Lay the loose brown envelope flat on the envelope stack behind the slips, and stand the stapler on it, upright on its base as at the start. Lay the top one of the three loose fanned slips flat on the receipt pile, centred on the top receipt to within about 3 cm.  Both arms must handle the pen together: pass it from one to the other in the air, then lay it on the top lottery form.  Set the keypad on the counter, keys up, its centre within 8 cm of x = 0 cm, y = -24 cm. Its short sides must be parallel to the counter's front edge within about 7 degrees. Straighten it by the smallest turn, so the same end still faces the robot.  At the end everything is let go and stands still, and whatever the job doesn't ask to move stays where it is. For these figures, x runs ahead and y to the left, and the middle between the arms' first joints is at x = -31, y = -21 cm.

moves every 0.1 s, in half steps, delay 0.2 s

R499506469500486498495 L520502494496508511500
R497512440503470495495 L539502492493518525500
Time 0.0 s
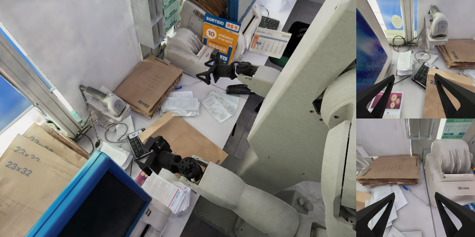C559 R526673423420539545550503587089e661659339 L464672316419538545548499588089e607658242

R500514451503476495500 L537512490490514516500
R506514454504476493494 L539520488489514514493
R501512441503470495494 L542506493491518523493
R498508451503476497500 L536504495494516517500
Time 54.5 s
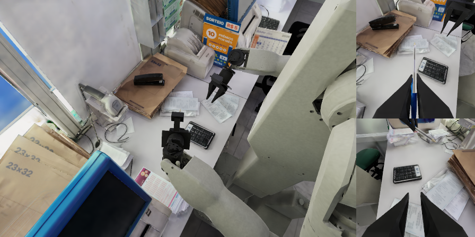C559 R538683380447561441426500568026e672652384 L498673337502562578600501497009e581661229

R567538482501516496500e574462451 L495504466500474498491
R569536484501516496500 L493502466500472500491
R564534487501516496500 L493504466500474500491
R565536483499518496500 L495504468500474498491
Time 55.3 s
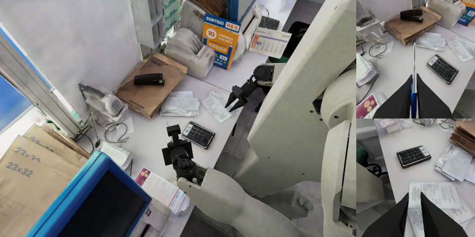C559 R561696376437564456443501582026e694640365 L494673324475562574595501531009e603658235

R497496503 L489514438500462498491
R497496503 L489518438500462498491
L486518433500460498491
L488520434502460498491e554476526
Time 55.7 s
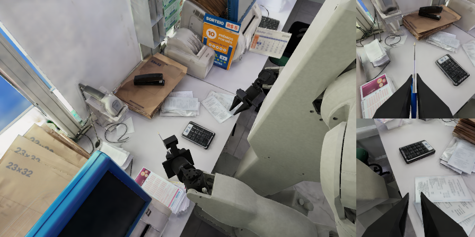C559 R563697375437565457445502583026e696637362 L489676310454562563581502558009e616654243

L488520434502460498491e544476516
L490524432500464498491
Re497502487 L491514455498478500491
Re497504485 L495514466502478498491e516490501
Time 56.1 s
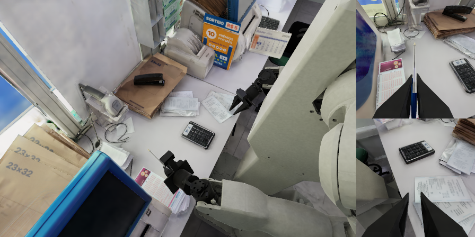C559 R563697376437565457445502583026e696638361 L485678296438562549563502577009e625651248

L492516461502476498491e512490490
L494518454498480500491
L496526471498490498491
L495526485500496498491e493498466
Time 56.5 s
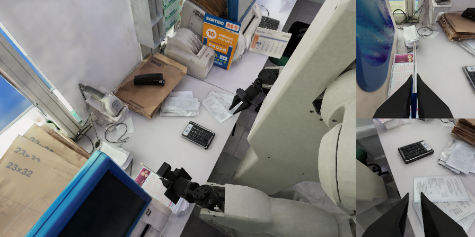C559 R563697376437565457445501583026e696638360 L483681289432561540552502586009e627649249

L494528489500496500491e490498453
L496522489
L499516487
L499514494
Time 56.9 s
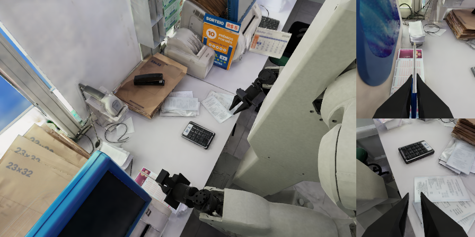C559 R563697376437565457445501583026e696638360 L482685287431561539550501587009e627649246

Re497504485 L500516498e492496463
Re497504485 L500516498e489494457
L502518498
L499512494
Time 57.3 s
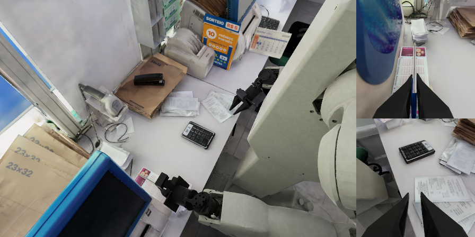C559 R563697375437565457445502583026e696638359 L482688287431561539549500587009e626648242

L498506498
L500504498e497498487
L500504498500498500514e497498487
L501504496498498500514
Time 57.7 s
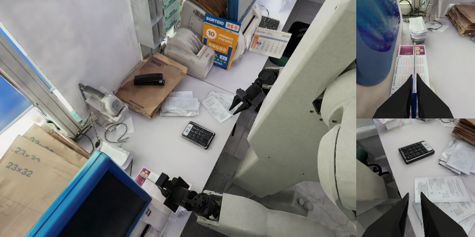C559 R563697375437564457445502583026e695639358 L482689286431561539550500587009e624648239

L502502498498500500512
hold
hold
hold
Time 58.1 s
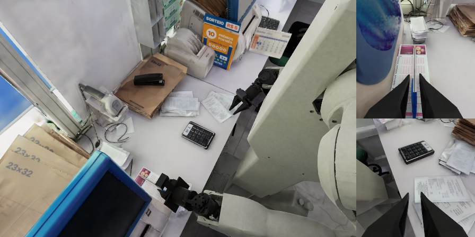C559 R563697376437564457445501583026e695639358 L482689286431561539549501587021e625648238

hold
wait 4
R484518490 L508472500502502500500
R469532481500502500500 L517444498503502503500
R471526481 L515450499
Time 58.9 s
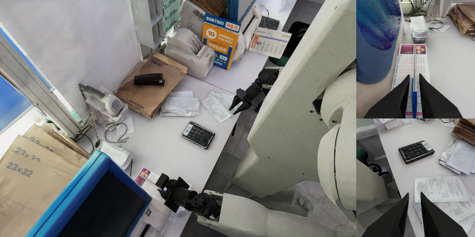C559 R562698376437565457444501583026e694639358 L483689286431562538549501587021e625647237

R483518492 L520462500503506505500e517476469
R492516498 L526470504505508507500e520470463
R493516496 L531470500505508507500
R493512494 L526474502505506505500
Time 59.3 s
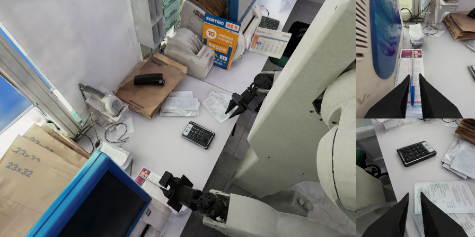C559 R558702373436564457445501584026e691642357 L486680286430558542552501585021e628643234

R495512497 L520478502503506505500
R496512499 L514482501503504505500
R497508495 L512484503
R497506495 L508488502502502502500
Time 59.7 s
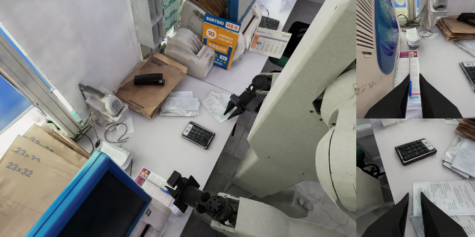C559 R557704372437565457445501583026e690643357 L491676286430555546555501583021e632639229

R498512498 L504492501
R498516498
R500518498
R498514498
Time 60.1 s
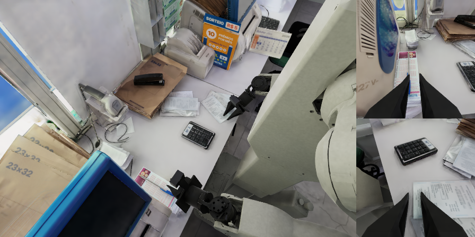C559 R557705372437565457445501583026e690644357 L492674286430554547556501583021e633637229

R500508500500502500474
R498504498500502500474
R500502498500500500487
R500502498500500500492
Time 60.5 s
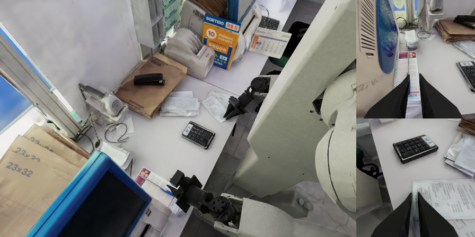C559 R556706372436564458445501584008e689644357 L492674287430554547556501583021e633637229

R500502498500500500492
R501502496500500500492
hold
hold
hold
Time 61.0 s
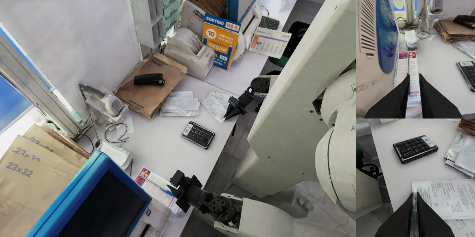C559 R556706372436564458445501584008e689644357 L492674287430554547556501583021e633637229

hold
R496470507
R491438514
R479406520
R472394527
R466390525
